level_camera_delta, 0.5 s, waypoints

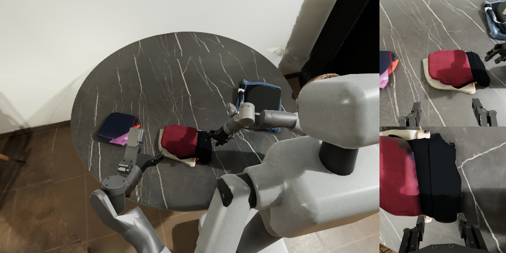R 101 941 569, -43 90 8, 89 44 -13, 48. L -140 730 400, 19 58 79, 98 -4 -20, 72. Camera 1038, 0 82 57, 100 0 0

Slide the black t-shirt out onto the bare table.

R491507498498501500500 L509606655498503463500
